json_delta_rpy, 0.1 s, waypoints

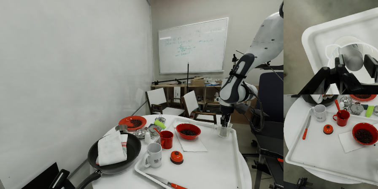R 341 -330 75, 0 0 -100, 29 96 0, 41. Camera 406 559 528, 55 -80 -25, -83 -55 -7

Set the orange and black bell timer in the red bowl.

{"arm": {"position": {"x": 4.3, "y": 9.6, "z": 53.8}, "rotation": {"roll": 0.2, "pitch": 0.4, "yaw": -0.1}, "grip": 0.45}}
